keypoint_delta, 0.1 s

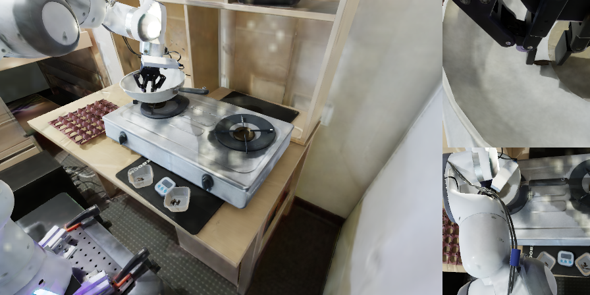R -318 456 880, -25 96 -16, 82 29 48, 28. Camera 624, 0 65 76, 100 1 0

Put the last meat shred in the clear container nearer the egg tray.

R498508501504501501496499497
